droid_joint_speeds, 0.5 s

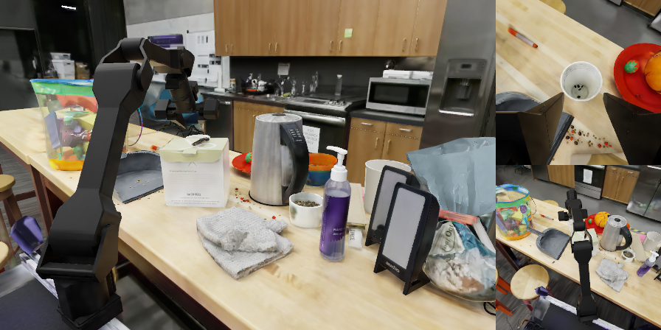R joints 29 130 123 -44 0 0, 518 282 167, 55 29 -78, 47 -88 1, 49. Camera -163 -399 362, 78 54 -33, 57 -82 -1

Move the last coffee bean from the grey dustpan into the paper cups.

[0.00, 0.00, 0.01, -0.02, 0.00, 0.00, 0.42]
